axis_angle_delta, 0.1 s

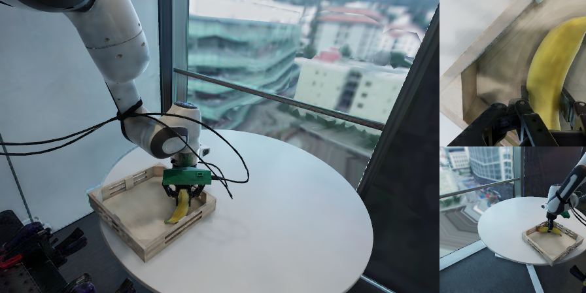R 570 -33 23, 0 0 -100, -69 72 0, 33. Camera 112 -476 587, 72 50 -47, 61 -79 9

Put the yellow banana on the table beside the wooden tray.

position: -1.0 0.3 2.1; rotation: -0.22 0.84 0.50 0.1; gripper: 0.0
